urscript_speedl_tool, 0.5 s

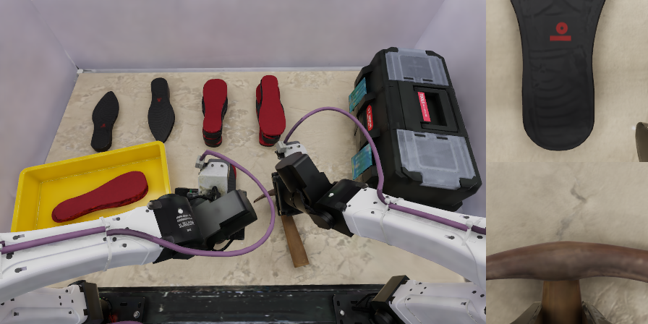R 101 648 248, -22 82 52, 96 10 26, 23. L -66 605 187, 3 81 59, 100 0 -5, 90. Camera 694, 0 87 49, 100 0 0

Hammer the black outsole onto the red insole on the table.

speedl(in_tool([0.002, -0.001, 0.000, -0.01, 0.01, 0.01]), a=5) # right
rq_move(255) # right
speedl(in_tool([0.002, 0.000, 0.000, 0.00, 0.01, -0.01]), a=5) # left
rq_move(0) # left
